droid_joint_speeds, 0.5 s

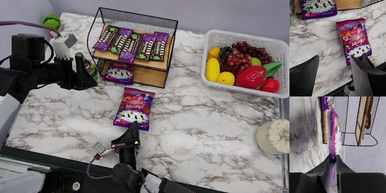R joints 77 122 43 68 56 -82, 255 42 83, 94 31 -12, 11 5 99, 9. L joints -3 84 75 -43 27 -10, 351 214 209, 53 -47 -70, -18 -87 46, 59. Camera 134 -29 779, 32 7 -94, 18 -98 -1

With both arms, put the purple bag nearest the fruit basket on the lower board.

[0.00, 0.01, 0.01, 0.00, 0.01, -0.01, 1.00, 0.26, 0.65, 1.05, -0.73, 0.05, 1.31, 0.30]
